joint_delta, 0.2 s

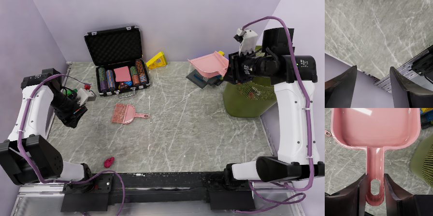R joints 1 81 108 -73 -19 -14, 309 -253 366, 67 34 -66, 41 -91 -6, 26. L joints 14 83 75 -78 8 62, 231 369 170, 11 -13 -99, -75 -66 0, 52. Camera -124 7 858, 52 -3 -86, -2 -100 2

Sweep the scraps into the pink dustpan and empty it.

R561429344618528515474 L500500500500500500501
